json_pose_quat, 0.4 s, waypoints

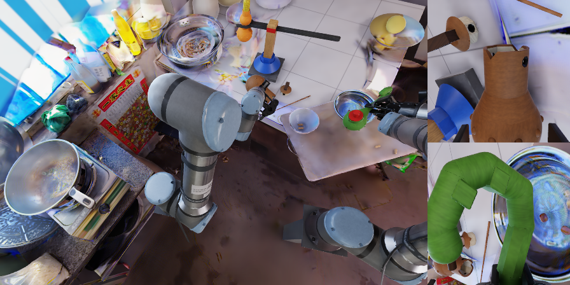R 497 -433 149, 46 64 -61, -39 -47 -79, 24. L 556 23 103, 71 -4 -70, -57 54 -62, 75. Camera -108 3 973, 38 19 -91, 21 -97 -11
{"right": {"position": [0.497, -0.433, 0.149], "rotation": [0.421, -0.849, 0.293, -0.126], "gripper": 0.024}, "left": {"position": [0.556, 0.023, 0.103], "rotation": [0.329, -0.434, 0.814, -0.202], "gripper": 0.075}}

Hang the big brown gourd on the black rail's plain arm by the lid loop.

{"right": {"position": [0.653, -0.347, 0.201], "rotation": [0.381, -0.902, 0.005, -0.203], "gripper": 0.000}}
